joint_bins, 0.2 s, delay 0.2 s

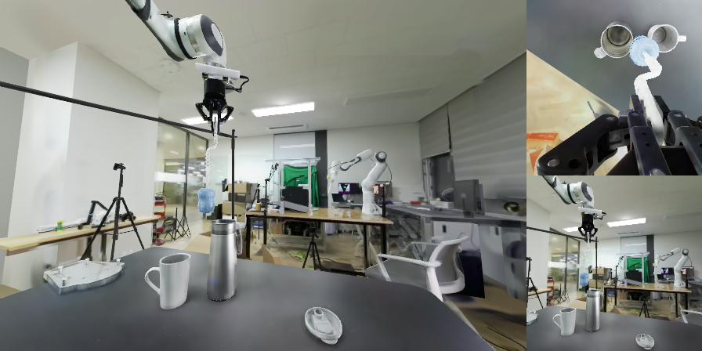R joints 6 20 7 -66 -3 88 -30, 645 128 555, 5 -2 -100, -67 74 -5, 13. Camera 189 -275 343, 90 42 8, 42 -91 1

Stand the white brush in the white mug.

128 124 132 121 129 131 102 0
